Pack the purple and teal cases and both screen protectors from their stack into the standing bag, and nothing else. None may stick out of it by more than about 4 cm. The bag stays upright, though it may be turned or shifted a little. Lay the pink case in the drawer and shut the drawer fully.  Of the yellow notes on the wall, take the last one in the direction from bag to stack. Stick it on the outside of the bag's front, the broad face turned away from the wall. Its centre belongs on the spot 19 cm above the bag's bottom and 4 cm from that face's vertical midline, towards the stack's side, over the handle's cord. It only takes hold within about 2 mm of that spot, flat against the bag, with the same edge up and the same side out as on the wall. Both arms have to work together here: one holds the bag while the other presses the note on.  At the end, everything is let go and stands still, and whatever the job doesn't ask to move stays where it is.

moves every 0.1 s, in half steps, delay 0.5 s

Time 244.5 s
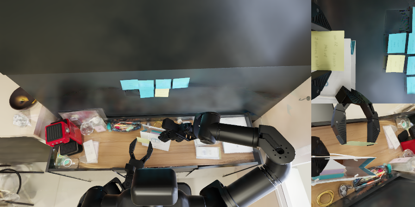C563 R505758329443582508524507597002e608665286 L483763328523508597597500477075e397757213

L515506506
L511504504
L504502502
hold
hold
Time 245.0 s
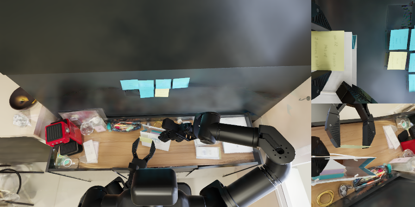C563 R505758329443582508524507597002e608665286 L486764330523508597597500477075e401760214

hold
L503502508
L506502513
L506502513
L504502512
L503502510
L501500512
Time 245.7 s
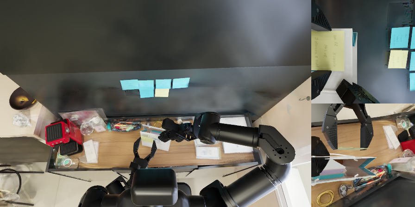C563 R505758329443582508524507597002e608665286 L487764331523508597597500477075e402761215

L503502513
L502500509
hold
hold
hold
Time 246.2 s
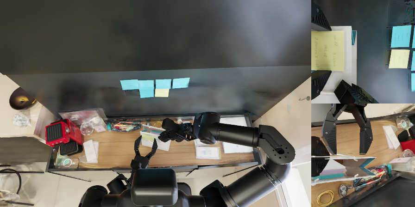C563 R505758329443582508524507597002e608665286 L489765334523509597597500477075e404763217

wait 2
L500500500498500501514
L500500500498500501514
L500500500500498500511
L500498500500498500505
hold
